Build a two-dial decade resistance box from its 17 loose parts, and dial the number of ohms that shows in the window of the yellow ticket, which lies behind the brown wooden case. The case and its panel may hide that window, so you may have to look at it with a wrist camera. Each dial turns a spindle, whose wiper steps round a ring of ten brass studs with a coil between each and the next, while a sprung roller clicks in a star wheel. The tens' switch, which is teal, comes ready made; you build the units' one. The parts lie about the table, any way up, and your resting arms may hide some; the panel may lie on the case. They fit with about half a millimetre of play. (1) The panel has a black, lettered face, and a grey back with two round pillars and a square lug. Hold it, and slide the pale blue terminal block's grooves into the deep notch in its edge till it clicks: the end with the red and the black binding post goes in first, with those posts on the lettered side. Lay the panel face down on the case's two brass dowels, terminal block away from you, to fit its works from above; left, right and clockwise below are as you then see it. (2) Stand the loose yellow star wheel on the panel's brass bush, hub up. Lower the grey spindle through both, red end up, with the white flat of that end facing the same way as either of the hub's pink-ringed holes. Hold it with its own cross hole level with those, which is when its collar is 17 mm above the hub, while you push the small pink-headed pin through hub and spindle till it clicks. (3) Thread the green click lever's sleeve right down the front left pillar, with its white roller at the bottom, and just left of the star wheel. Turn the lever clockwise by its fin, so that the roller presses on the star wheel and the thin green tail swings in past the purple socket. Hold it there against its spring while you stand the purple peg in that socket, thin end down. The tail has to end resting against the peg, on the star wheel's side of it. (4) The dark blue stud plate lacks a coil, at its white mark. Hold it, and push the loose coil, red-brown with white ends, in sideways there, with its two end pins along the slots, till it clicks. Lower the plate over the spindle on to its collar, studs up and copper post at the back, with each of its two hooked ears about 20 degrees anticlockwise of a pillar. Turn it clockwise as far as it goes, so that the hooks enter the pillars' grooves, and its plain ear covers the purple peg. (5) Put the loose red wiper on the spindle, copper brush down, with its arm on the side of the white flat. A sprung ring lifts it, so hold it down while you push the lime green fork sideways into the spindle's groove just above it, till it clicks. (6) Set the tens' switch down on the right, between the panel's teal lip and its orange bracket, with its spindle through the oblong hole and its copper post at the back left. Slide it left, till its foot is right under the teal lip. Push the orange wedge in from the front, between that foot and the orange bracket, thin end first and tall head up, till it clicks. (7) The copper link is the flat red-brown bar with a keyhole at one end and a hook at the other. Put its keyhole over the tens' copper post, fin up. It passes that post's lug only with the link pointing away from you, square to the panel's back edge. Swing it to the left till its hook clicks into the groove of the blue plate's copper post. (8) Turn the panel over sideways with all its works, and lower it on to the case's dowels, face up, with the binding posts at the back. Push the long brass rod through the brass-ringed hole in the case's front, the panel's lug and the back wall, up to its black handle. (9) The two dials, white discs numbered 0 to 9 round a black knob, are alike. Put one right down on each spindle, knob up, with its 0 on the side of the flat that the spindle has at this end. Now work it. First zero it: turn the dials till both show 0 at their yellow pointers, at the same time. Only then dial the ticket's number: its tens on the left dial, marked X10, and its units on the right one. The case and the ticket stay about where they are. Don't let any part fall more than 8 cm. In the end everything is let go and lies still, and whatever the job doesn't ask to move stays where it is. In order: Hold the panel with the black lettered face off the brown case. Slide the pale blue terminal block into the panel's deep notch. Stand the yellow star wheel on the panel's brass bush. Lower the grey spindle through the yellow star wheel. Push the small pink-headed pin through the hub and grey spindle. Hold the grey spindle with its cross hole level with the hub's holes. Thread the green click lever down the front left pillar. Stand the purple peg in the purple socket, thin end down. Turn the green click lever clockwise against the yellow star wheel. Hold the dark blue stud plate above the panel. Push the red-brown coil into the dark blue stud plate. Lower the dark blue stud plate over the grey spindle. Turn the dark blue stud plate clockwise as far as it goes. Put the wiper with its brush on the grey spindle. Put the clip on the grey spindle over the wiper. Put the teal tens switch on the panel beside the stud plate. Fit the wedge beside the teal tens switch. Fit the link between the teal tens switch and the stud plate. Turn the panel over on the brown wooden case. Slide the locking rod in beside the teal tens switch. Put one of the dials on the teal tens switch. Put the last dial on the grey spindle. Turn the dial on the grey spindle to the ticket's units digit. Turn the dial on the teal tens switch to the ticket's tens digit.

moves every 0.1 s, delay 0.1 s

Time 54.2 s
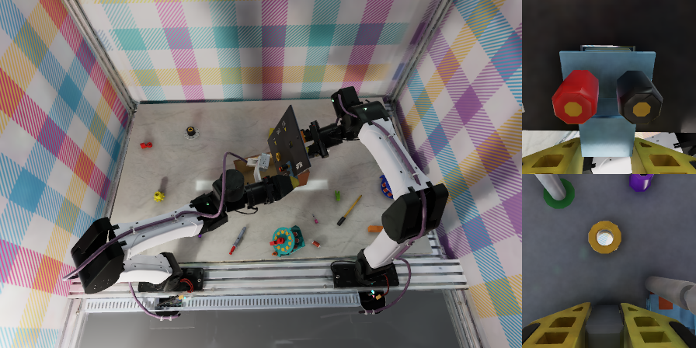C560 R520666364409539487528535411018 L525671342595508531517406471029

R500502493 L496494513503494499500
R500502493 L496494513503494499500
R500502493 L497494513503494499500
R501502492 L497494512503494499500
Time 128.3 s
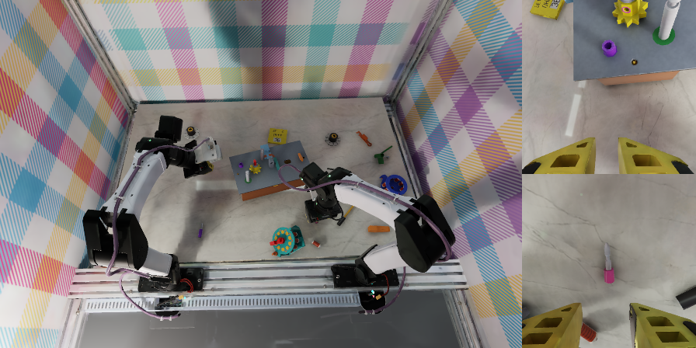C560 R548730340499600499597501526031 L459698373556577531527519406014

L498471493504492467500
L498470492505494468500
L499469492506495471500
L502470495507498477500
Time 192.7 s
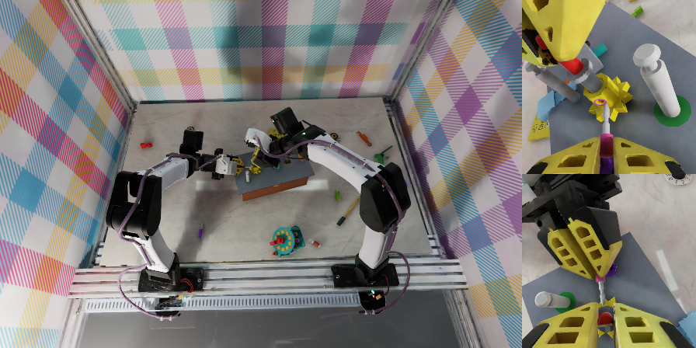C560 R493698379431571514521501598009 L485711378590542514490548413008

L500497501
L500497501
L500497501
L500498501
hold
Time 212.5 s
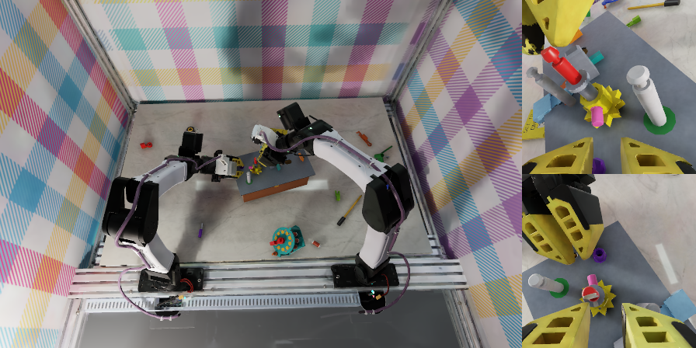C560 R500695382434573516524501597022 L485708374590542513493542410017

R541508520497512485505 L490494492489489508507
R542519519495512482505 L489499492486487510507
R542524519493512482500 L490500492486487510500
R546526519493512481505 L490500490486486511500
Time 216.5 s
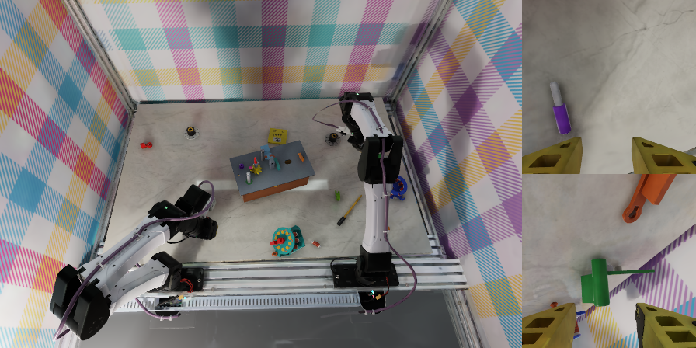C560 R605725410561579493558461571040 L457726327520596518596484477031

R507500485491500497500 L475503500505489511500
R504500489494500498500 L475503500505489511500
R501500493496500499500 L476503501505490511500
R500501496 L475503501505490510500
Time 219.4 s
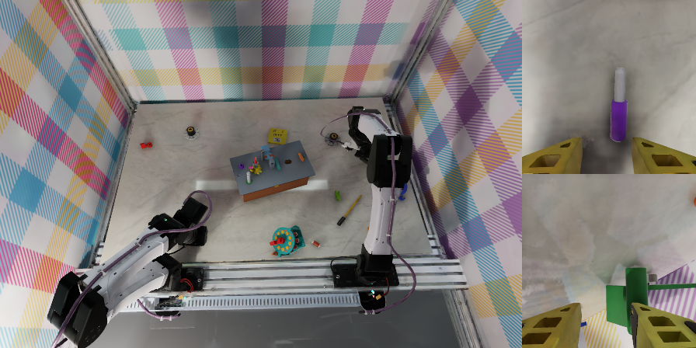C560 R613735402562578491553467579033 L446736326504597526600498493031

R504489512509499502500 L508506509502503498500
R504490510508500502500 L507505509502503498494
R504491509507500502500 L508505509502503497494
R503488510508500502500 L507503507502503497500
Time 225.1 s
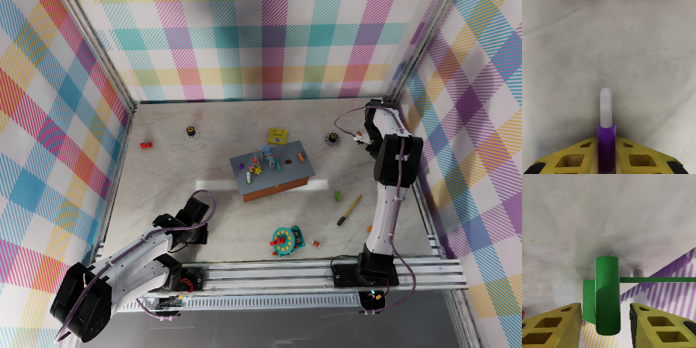C560 R621733404552584488562472573032 L448739329505596528600497492010

hold
hold
hold
hold
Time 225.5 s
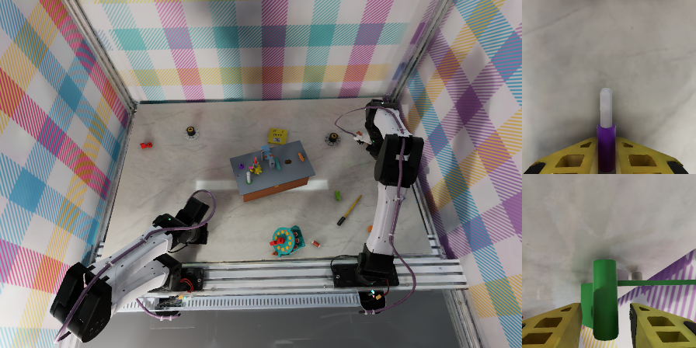C560 R621734404552585488563471572032 L448739329505596528600497492010

R499500499499500500468
R499500499499500500468
R499500499499500500486
R499500499499500500485
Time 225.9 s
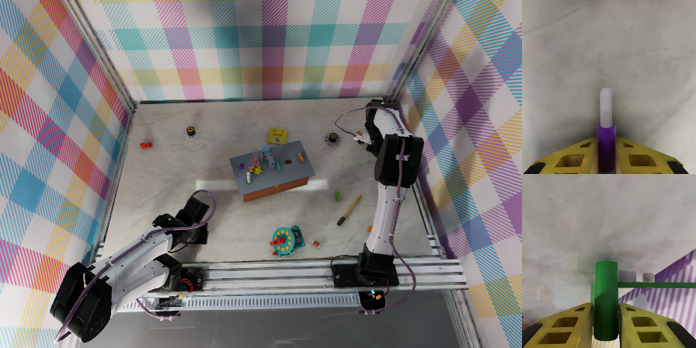C560 R621734404552585488563471572016 L448739329505596528600497492010

R499500499499500500485
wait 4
R500496500 L500496501
R500492500 L500492501
R498485501500499500490 L501486501
R496479501 L500482500
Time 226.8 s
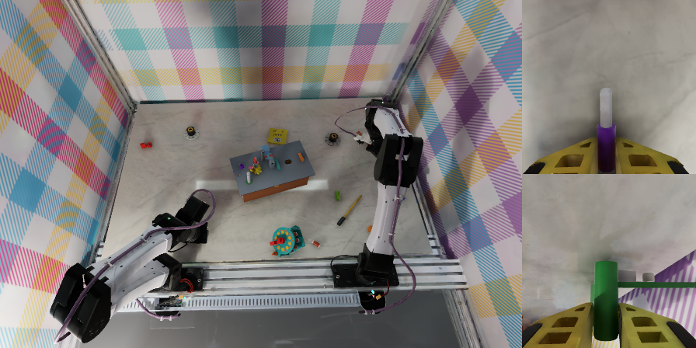C560 R621733404552585487563472573016 L448738330506596528600497491010

R490469505502496499490 L501478498495498499491
R485462509504494498490 L502476495490497498491
R476458513505489497490 L504479493485495497491
R469453516506486497490 L504485491481494497491
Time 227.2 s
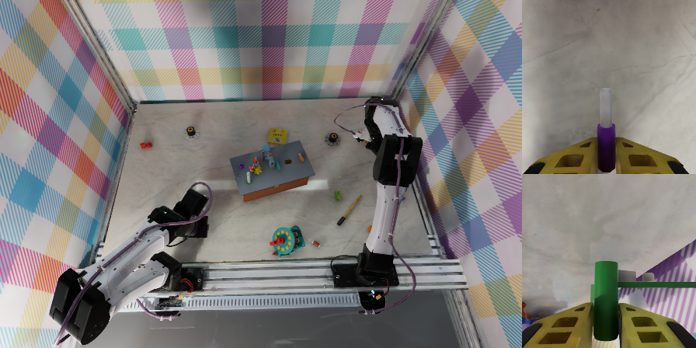C560 R619730405552585488561473575016 L450728332509596528599493491010

R469447517507485496490 L504490489480493497491
R469439518510485495490 L505492489479492496491
R470435517511485494490 L507490491480491495491
R471434515511485494490 L507490492480490494491
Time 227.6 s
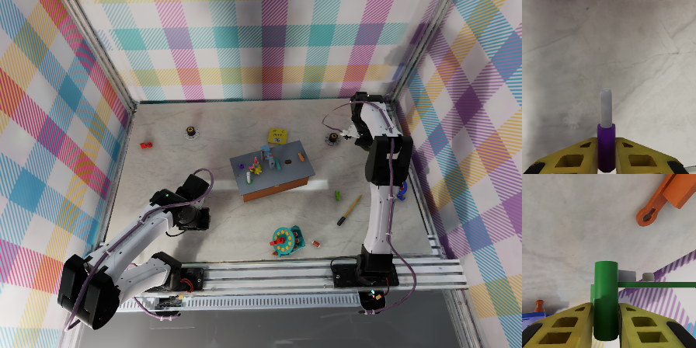C560 R607726410553585496549473583016 L453723332512598514599488497010

R470435514512485493490 L508490493480490494491
R470437511512485493490 L508490493480490494491
R470437510512485493490 L508490494480489494491
R469437509512485493490 L508490494479489494491
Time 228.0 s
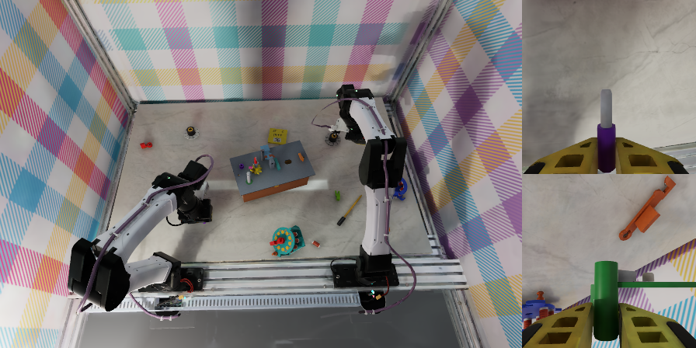C560 R594716414555583510533468589016 L457717334519598499598481506010

R469437508513485493490 L508490495479488494491
R470436506513485494490 L509490495479488494491
R469435505514485494490 L509490496479488493491
R469435504514486494490 L508490496478488493491
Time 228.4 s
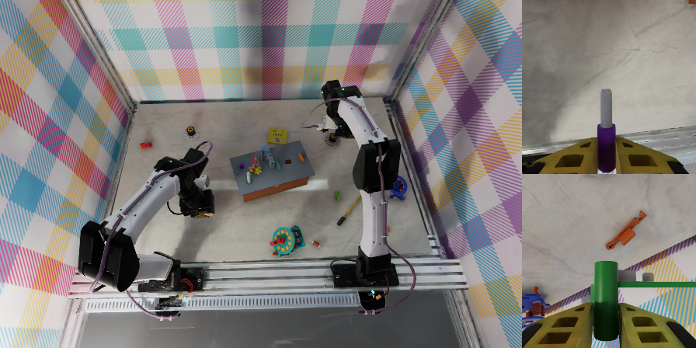C560 R583709415554581520519464592016 L459713336525596489596477515010

R468436503514486495490 L508490497478487493491
R467437501514486495490 L508489498478487493491
R467438498513485495490 L508489498478487493491
R467438496513485495490 L508489499478487493491
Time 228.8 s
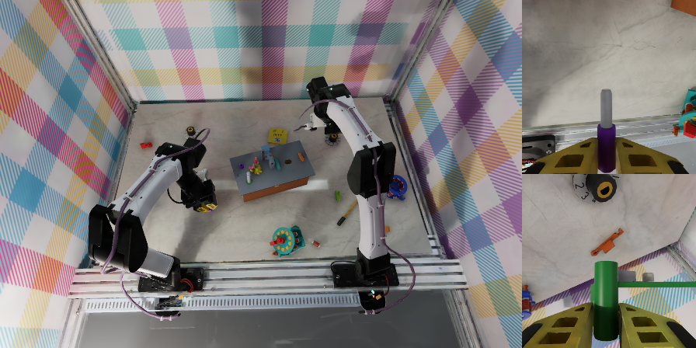C560 R571701415552579532503461592016 L462709340534592480592472527010

R467439494513485495490 L508489500477487493491
R466440492513485495490 L508489501477487493491
R467442491512486495490 L508489502477486493491
R466444490512485494490 L507489503479486492491
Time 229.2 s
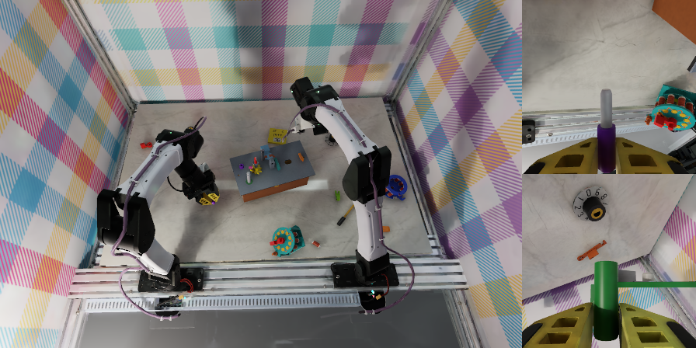C560 R558695413549576543485459590016 L464706345542586472587470539010

R466446488511485494490 L507488504481486491491
R468448486510486494490 L506488505483486491491
R468449484510485494490 L506489507485486490491
R469451483510485494490 L506490509486486489491
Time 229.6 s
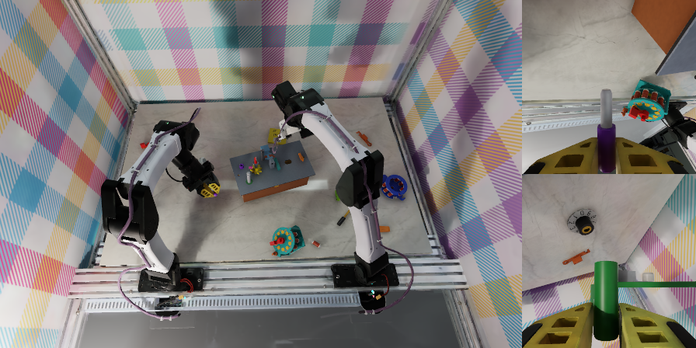C560 R542689409544573553465460585016 L466701350554579471579465550010

R473455483509486494490 L506491510486486489491
R472457481508486494490 L506491513487486489491
R472459480507486493490 L505491515487486488491
R475459481507487494490 L504493514487487489491
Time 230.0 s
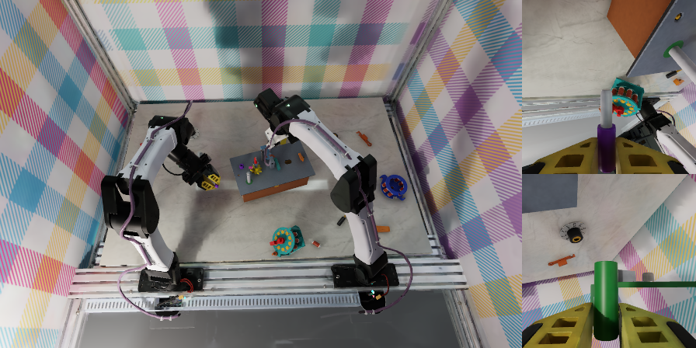C560 R531687404540571558450463579016 L466698355563574475571459558010

R474463480507487493490 L503494517487487488491
R474470479506486492490 L503494519487486487491
R478473482505488492490 L502494517487487488491
R476476480505487491490 L500495519487487488491
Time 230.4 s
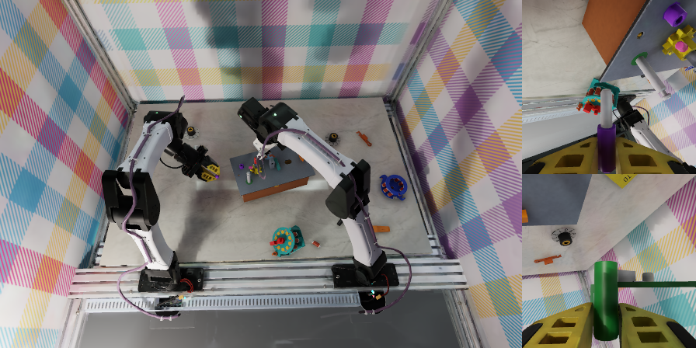C560 R520684397535569564436468570016 L466696362572567480561454565010

R476479479504487490490 L500495522487487487491
R479482483504489491490 L500496519487488488491
R477485481504488490490 L498497519487488487491
R475488480503487488490 L498497519487488487491
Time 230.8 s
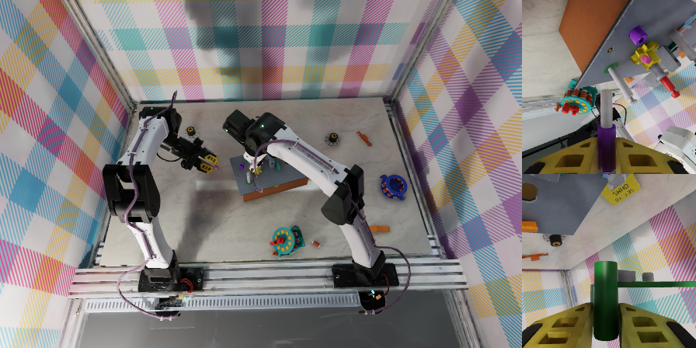C560 R511683390531567568424475560016 L466694370579560485551450571010

R479489482503488489490 L498498517488489488491
R477490479503487489490 L497500516488490488491
R477490477504486488490 L497500516488490488491
R482488481504489490490 L497501515488491490491
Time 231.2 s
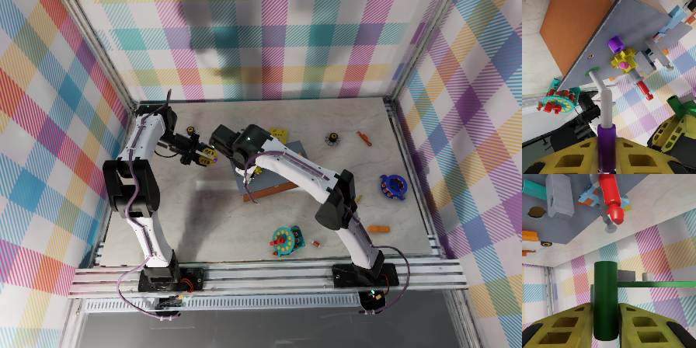C560 R501685381527566571413485547016 L464693376585552491540448575010

R481492480504488489490 L496502515488491490491
R482493481504489489490 L496502514488492490491
R488490486505491491490 L496502511489492491491
R489491486505492492490 L496503510488493491491
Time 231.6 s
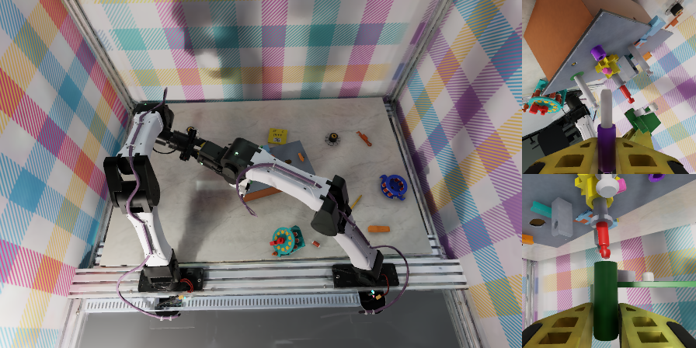C560 R495687375524564573407494536016 L463692380588548494535447577010

R491491489505493493490 L496503509489493491491
R493491490505494493490 L497504509489493491491
R495495492505495494490 L496505507489494492491
R498497495505496495490 L497504507489494493491
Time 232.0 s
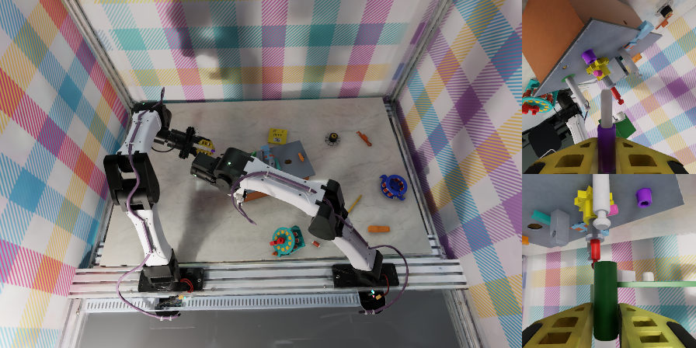C560 R490688370522563574404499529016 L462692383590544496530446579010

R500497497506497496490 L497505507489494493491
R499495499506497498490 L497505506489495493491
R497491501507498502490 L497505505490495494491
R497489502508499504490 L498505503490496494491
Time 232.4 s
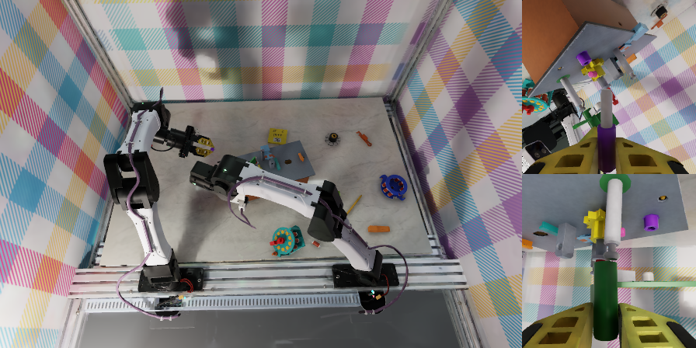C560 R491693368525563574404507526016 L461692384591542497527446580010

R498490502507499505490 L498505501490496495491
R499490501505499505490 L499505501490496495491
R499490501503500506490 L499505501490496495491
R499490501503500505490 L499505500491497495491
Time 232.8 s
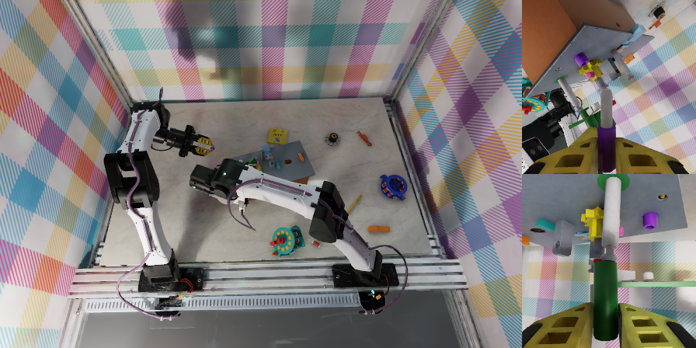C560 R490693368524559577403507525016 L461692385591541498526447581010

R499490501503500505490 L499503499493498497491
R499490501503500505490 L500501498495499498491
R499490501503500505490 L501500498
R499490501502500505490
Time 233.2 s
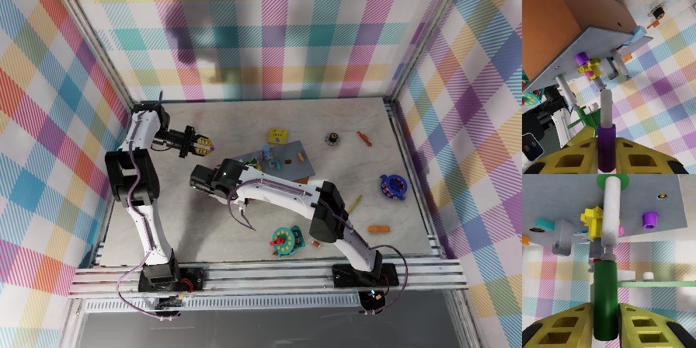C560 R490693368524559577403507525016 L461693385593538497522452585010

R499491501502500504490
R499491501502500504490
R501491500501500503490
R502491500
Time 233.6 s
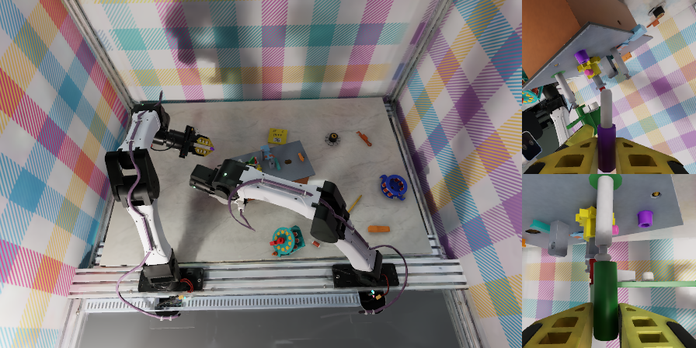C560 R490693368523559578403504525016 L461693385593537497522452585010

R502492500
R501496500
hold
hold
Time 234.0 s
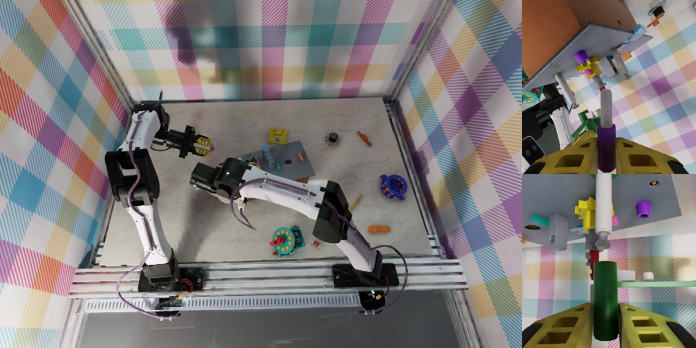C560 R490691368521559578403501525016 L461693385593537497522452585010

hold
R500501497
R500502495500499500490
R500504495
R500505495
R498505496
R497505497
